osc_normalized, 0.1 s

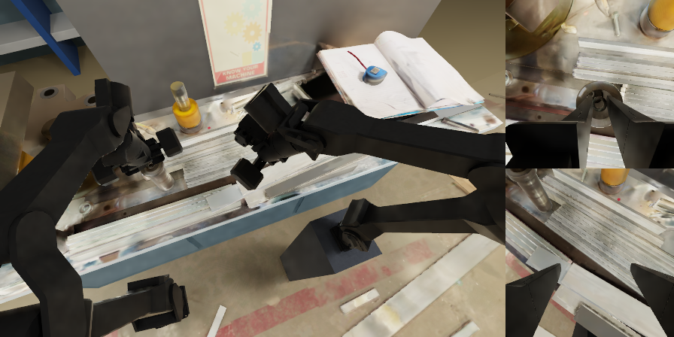R 244 -48 143, 45 33 -83, 60 -80 1, 86. L 325 202 127, 35 6 -93, 17 -98 0, 14. Camera -28 43 597, 46 -16 -87, -34 -94 0

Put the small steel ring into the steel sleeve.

[0.000, 0.000, 0.000, 0.000, 0.000, 0.000, -1.00, -0.003, -0.001, 0.001, 0.000, 0.000, 0.000, 0.39]
